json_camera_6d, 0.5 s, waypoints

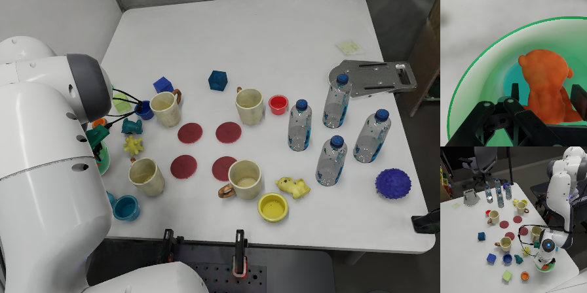R -451 67 1045, 9 64 76, -57 66 -49, 61. Camera 856, -17 -54 -83
{"arm": {"position": [-0.451, 0.067, 1.045], "rotation": [0.820, 0.390, -0.420, -0.566, 0.664, -0.488], "gripper": 0.061}}

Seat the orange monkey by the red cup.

{"arm": {"position": [-0.450, 0.066, 1.041], "rotation": [0.820, 0.387, -0.422, -0.565, 0.664, -0.490], "gripper": 0.061}}
